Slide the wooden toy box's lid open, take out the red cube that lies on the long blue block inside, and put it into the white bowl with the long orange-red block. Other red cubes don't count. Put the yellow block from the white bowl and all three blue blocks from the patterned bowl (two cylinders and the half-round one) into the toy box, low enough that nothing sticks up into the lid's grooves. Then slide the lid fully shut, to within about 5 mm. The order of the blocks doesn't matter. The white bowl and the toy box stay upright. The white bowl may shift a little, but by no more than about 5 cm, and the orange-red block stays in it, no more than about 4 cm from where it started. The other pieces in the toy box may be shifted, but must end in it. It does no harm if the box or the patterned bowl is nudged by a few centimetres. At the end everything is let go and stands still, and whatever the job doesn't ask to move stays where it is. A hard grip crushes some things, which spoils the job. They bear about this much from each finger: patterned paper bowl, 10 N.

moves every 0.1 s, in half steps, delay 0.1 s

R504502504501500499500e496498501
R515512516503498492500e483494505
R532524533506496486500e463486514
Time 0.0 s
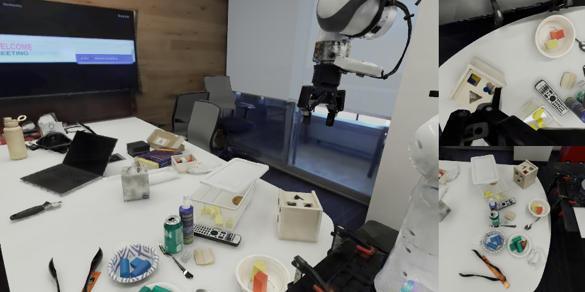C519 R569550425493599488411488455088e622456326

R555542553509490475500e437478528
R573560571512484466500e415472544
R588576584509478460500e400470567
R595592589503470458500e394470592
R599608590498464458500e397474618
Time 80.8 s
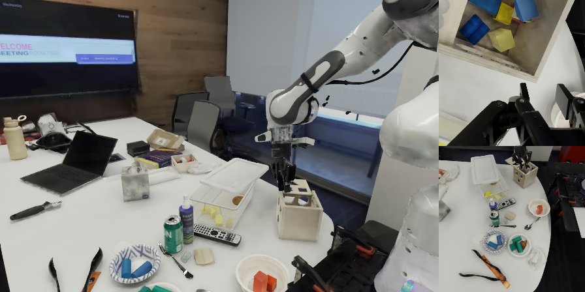C519 R558616455509595469523467408036e613477408

R366500429501570499500
R366498432503570497500
R366496432503570497500
R366494432503570497500
R366494432503570497500
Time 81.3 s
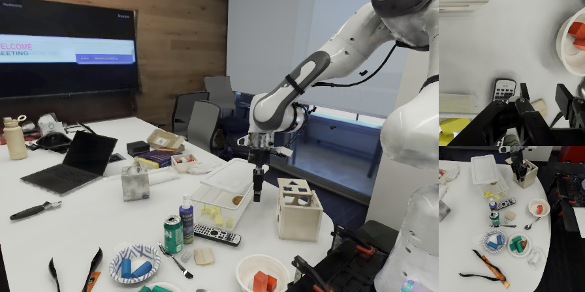C519 R528617441494595469476469408036e604476408

R366494432503570497500
R366494432503572497500
R368496434503572497500
R371498436503570497500
R372500438504570496500
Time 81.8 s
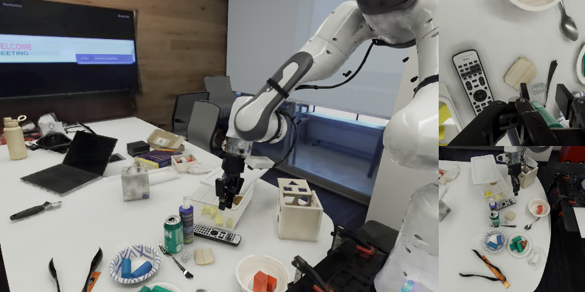C519 R501617427481595476437470428036e590475406

R369504441504572496500
R366508443504572496500
R363518452503566497500
R358526463503560497500
R355540477500542497500
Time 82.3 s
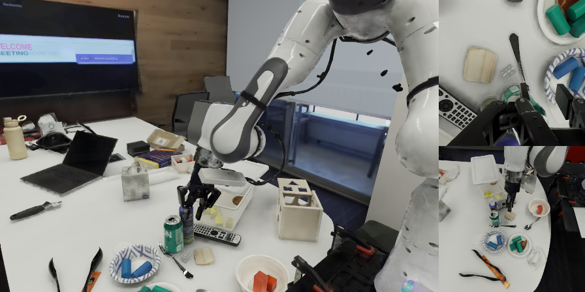C519 R476619415474596490412472461036e570477399

R350556487499524499500
R349578500496512499500
R353600510494506497500
R364612516493502496500
R373612516494500494500
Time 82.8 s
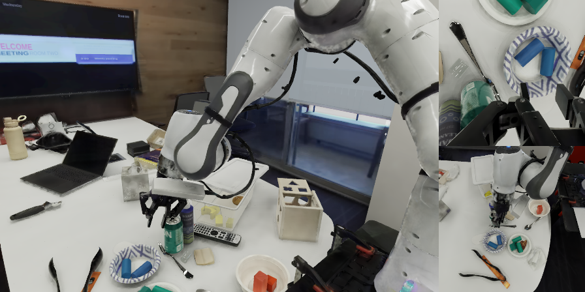C519 R453623412472596494409471470036e553485394

R402596515494500494500
R428578512496500493500
R457558511496500493500
R479542510497500491500
R493532507496500490500
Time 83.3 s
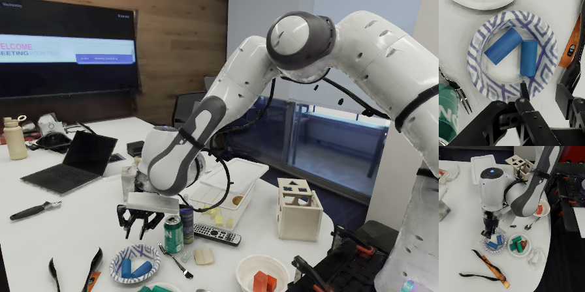C519 R437634413470595493410470470036e543500395

R501528504496500490500
R504528501497500491500
R506530500497500491500
R503528500497500491500
R501520501
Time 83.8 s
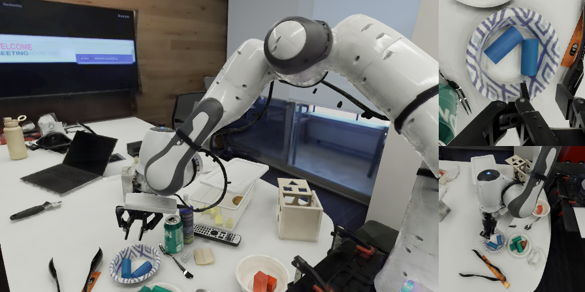C519 R437636414474596492408472471036e542502395

R499510501
hold
hold
R501496499
R501496499
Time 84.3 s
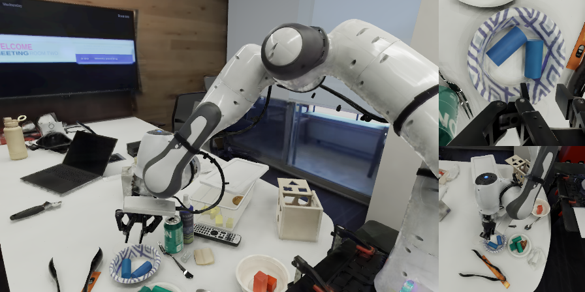C519 R437638414475596492408473471036e541505396

R503496497
R504496499
R504496499
R504496499
R504496499
R504496499
R497516489
R490534482500498500500
R483556474
R479574473500498503500
R473578484
R469576494
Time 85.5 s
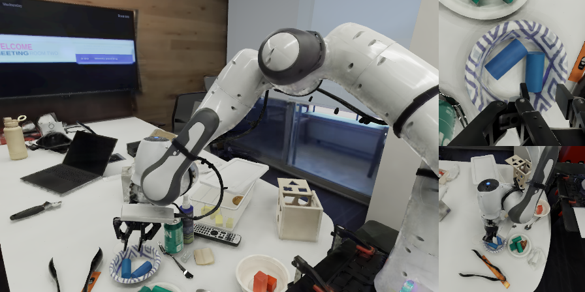C519 R437644409477597490408475469036e539508395

R467566504503500506500
R467556510504500507500
R470546510504502507500
R473538510504502507500
R474536508504502507500
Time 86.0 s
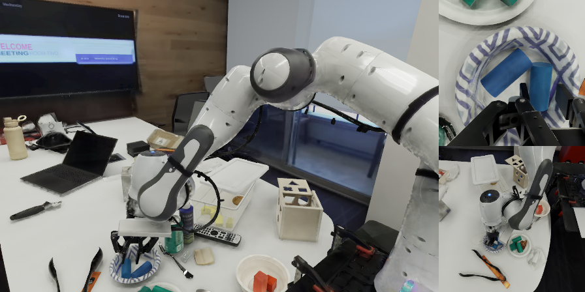C519 R435653408478597490408476469036e536516394

R476534507503502509500
R476534507503502509500
R479534507501502507500
R484532510503500506500
R490530510503500506500
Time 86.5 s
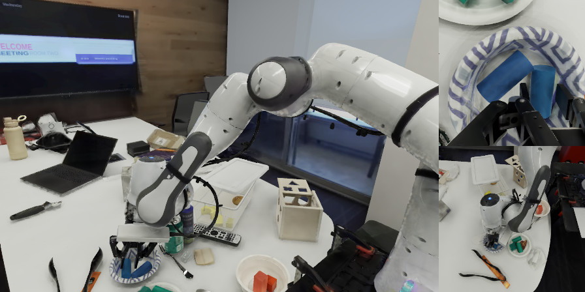C519 R434657407477597490408475470036e535519394

R490524510504500507500
R489520508504500507500
R487516507504500507500
R487514507503500506500
R487514507503500506500
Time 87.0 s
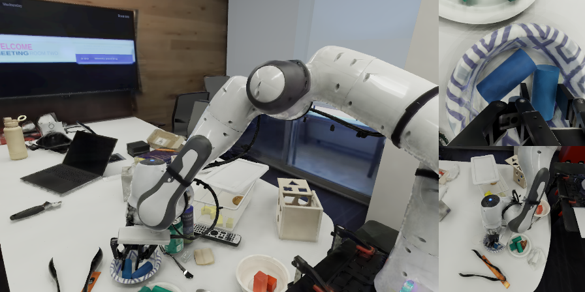C519 R434658408477597490408475469036e534521394

R487514507503500506500
R489512506503500506500
R491510503
R494506503
hold
R500496503
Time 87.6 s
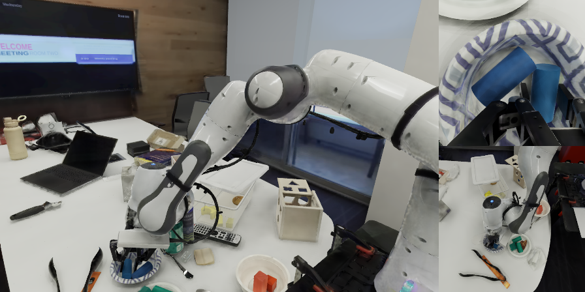C519 R432660408475596491409473470036e534523393

R501496501
R503496500
R503498500
R504498499
R503498500
R504498499
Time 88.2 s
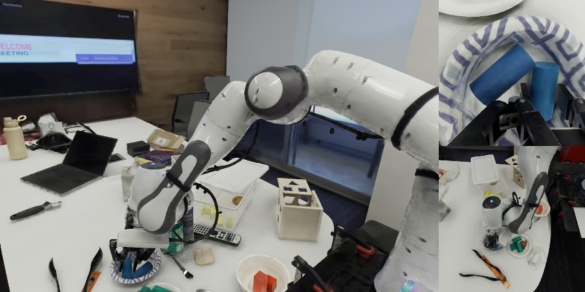C519 R432660409474596492409473469036e534524393

R504498499
R504498499
R503498500500500500464
R503498500500500500464
R503498500500500500467
R504498499499500499472
R504498499499500499472
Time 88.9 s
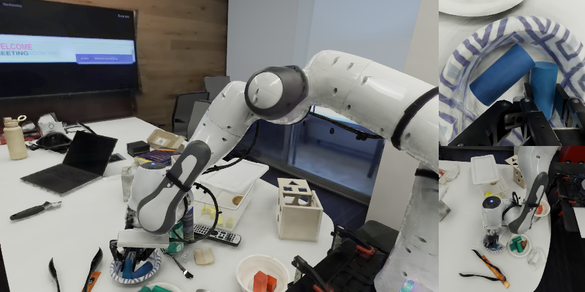C519 R432660409474596492409473469028e534523393

R504498499499500499472
R504498499
R504498499
R504498499
R503498497
R503498497
R501498496
R501498496
hold
R500486497
R500472497
R499448499
R500428497
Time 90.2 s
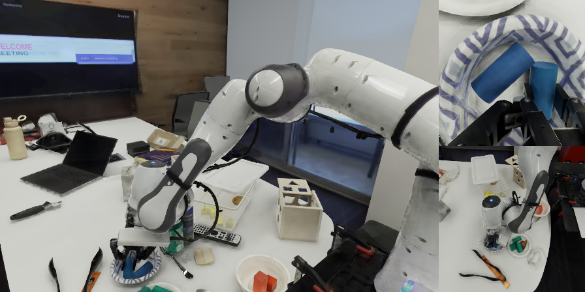C519 R432658409475596492409473469028e534521394

R503406497
R507390496
R548390500501500496490
R586396505503500492490
R622402510504498487490
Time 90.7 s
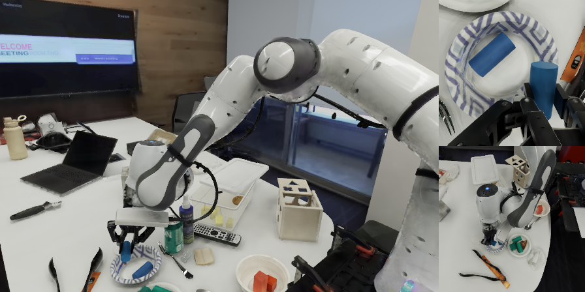C519 R433642410475596492409474467028e538508394

R640404511504498484490
R647404513507496485490
R650404513509494483490
R651412517510492485490
R651420523510492485490
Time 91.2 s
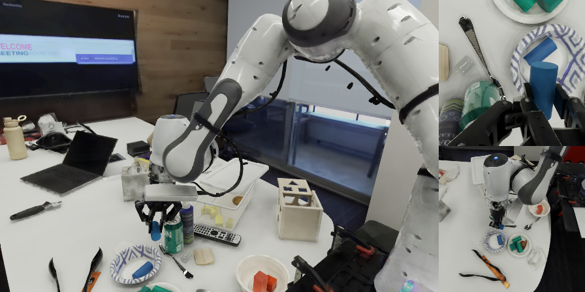C519 R459625414485599495408485464028e552485392

R651436534510492485490
R648448543511490483490
R645466551511490483490
R641478558513490485490
R637486565511490486490
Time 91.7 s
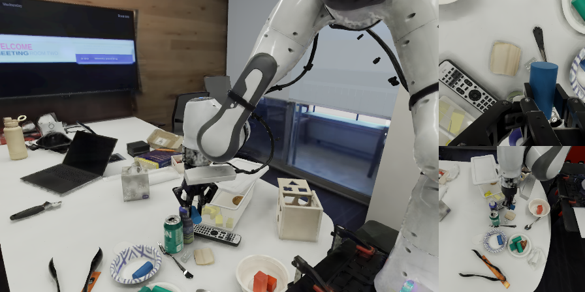C519 R486617421496600499409496459028e565471389

R635492569511490486490
R632492572511490486490
R629492575514490486490
R627492575514490486490
R625490573514490486490
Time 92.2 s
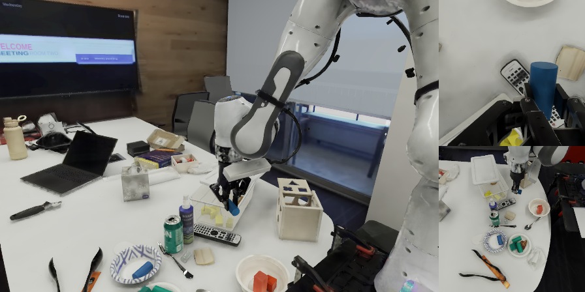C519 R514618433507600505411509455028e574466388

R624490575513490487490
R622492576513490487490
R622492579513490487490
R621494580513490487490
R621494580513488487490
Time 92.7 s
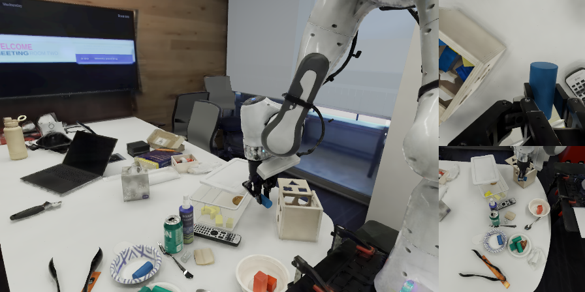C519 R542618445519598511415522452028e580463387

R618496580514488489490
R615496580513488490490
R609498580513488490490
R586498570511490494490
R562500560511492497490
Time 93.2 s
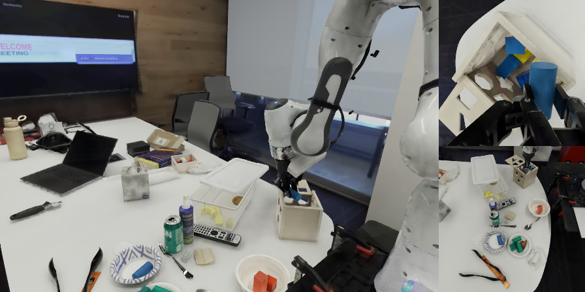C519 R570618457530594518421535449028e586463389

R526500547508492500490
R504502538507494504490
R487504532506496506490
R481504530506496506490
R480504528506496506490
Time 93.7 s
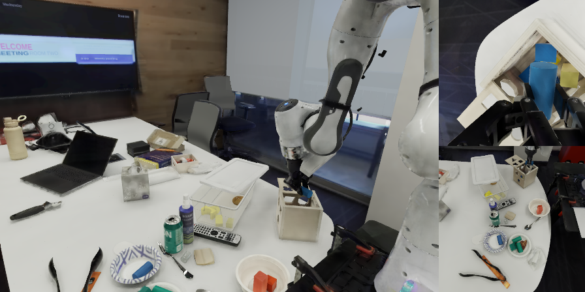C519 R578617461533592520424538448028e588463390

R480504528506496506490
R480504528506498506490
R480504528506498506490
R483504528506498506490
R487506521
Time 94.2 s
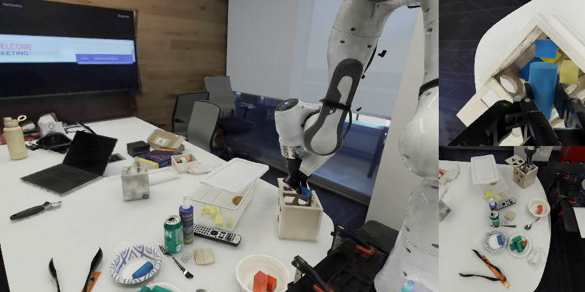C519 R577617462531593522424538447028e588463390

R491508514
R494508506
R496504501
hold
hold
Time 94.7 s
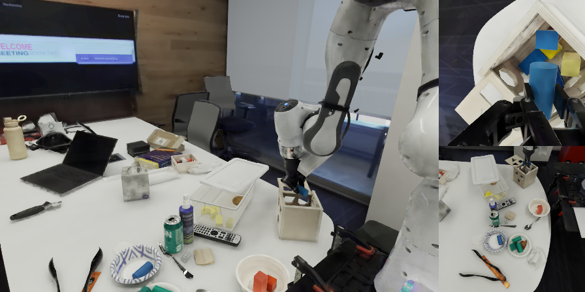C519 R576618465530593523424538447028e587464392

hold
R501496499
R501496499
R501496499
R501496499
R501496499
R501496499
R501496499
R506518503
R511538509
R517562514
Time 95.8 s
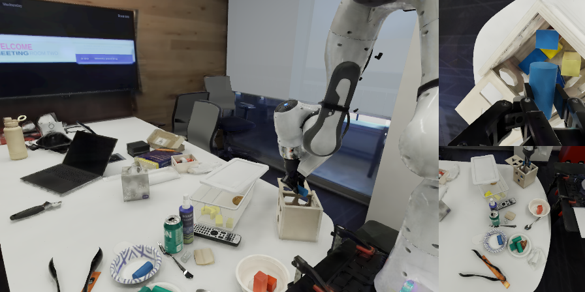C519 R576618465530592524424538448028e587465393

R518582519
R520596523
R518600527
R515598527
R512592527
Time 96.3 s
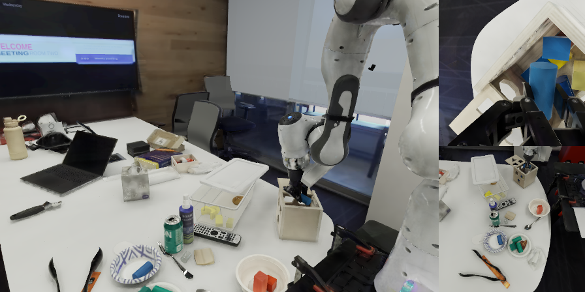C519 R581629467530592524424538448028e585472401

R508576523
R505564520
R504554516
R503548514
R503546511
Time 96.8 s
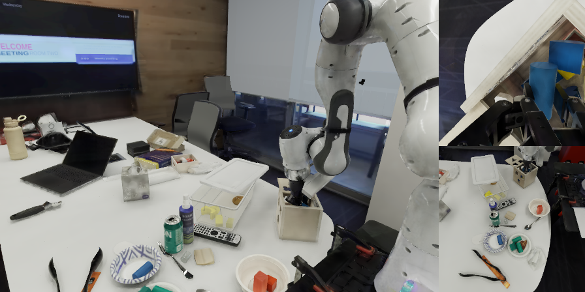C519 R584641470530592523424538448027e582481409

R504546510
R504546510
R504546510
R501536507
R497528506
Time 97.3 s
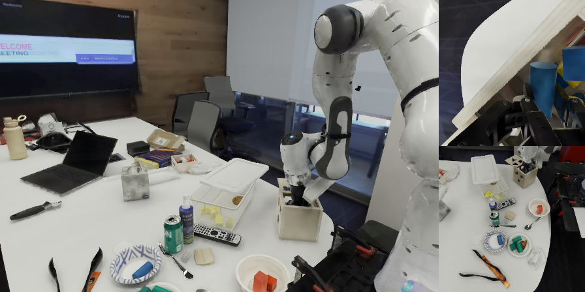C519 R585645471530592523424538448027e581485412

R496520504
R494516503
R494514503500502503514
R496514501499502501508
R497514500499500501508
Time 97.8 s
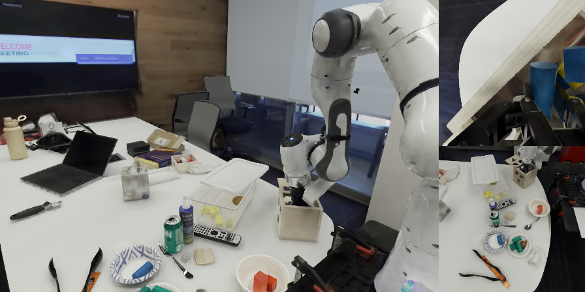C519 R585647471530592523424538448035e580487413

R499510501
R497506500
R500502500
hold
hold
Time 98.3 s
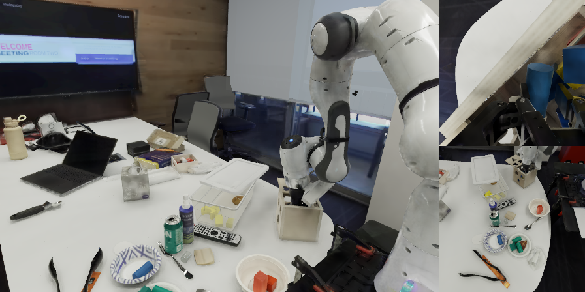C519 R585648471530593523424537448035e580487414

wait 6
R500484497
R497470494
R494450491
R493430487
R479404473
R471382462
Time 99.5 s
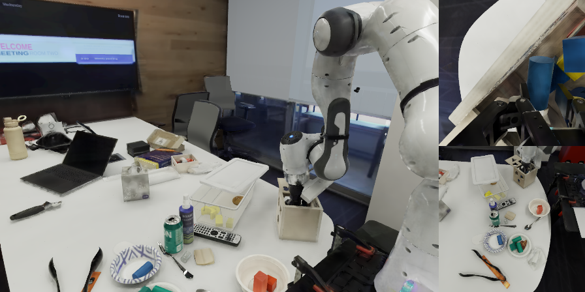C519 R584644472528593523422536449035e581484411

R462362450
R460348442499498493500
R443358427494482491500
R427376414489466491500
R408416406482446490500
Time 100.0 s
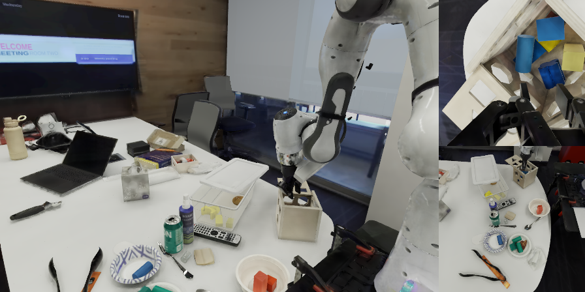C519 R572624468526594524423535446035e585469398

R396452403480434488500
R391478406477424488500
R388492411476420487500
R385496417476420487500
R383496421477418488500
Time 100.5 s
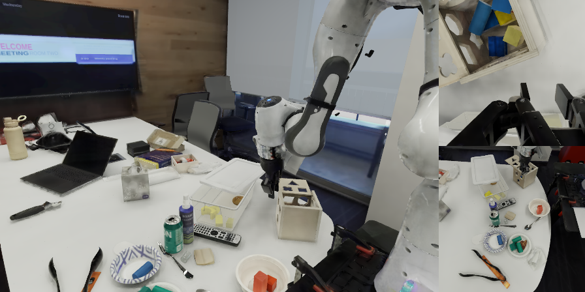C519 R545616451516596522458526413035e584463388

R381498424477418488500
R379500428477418488500
R375504432476418490500
R371508434476418490500
R369512435476418490500
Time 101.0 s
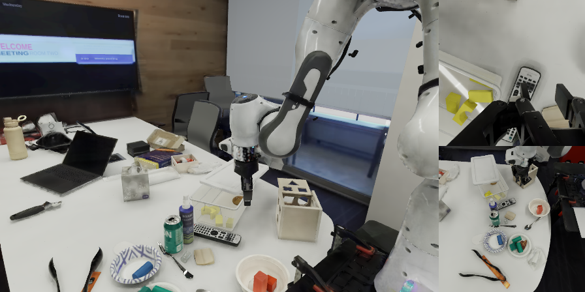C519 R520615436508598515507515401035e580464388

R366514435475418491500
R363514435475416491500
R362514434473416493500
R361518435473416493500
R359522436473418493500
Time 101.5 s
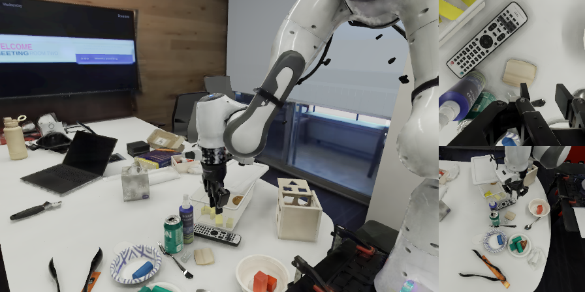C519 R497616424506600507552503414035e574470394

R356532439473420493500
R352540440473422493500
R351552445480446494500
R349562449486468494500
R352574457493484493500
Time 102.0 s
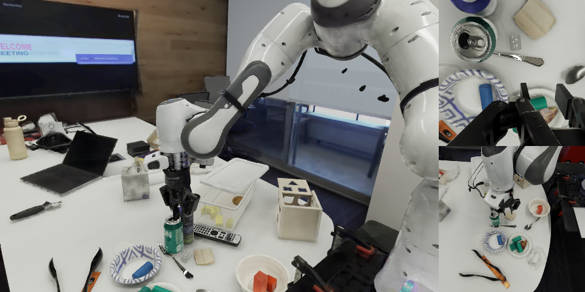C519 R469621412506600496584493446035e561487402

R355582466497490494500
R364586479501492493500
R376586487501494493500
R405570495501496493500
R429552502503496494500
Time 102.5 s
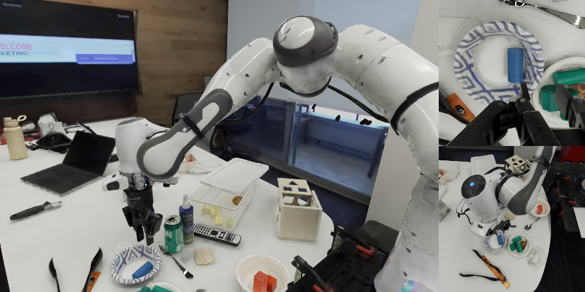C519 R445634405506600493585491448035e545506402

R459532509504494493500
R479514513506494494500
R490504513506494494500
R498500510506494494500
R501498507504494493500
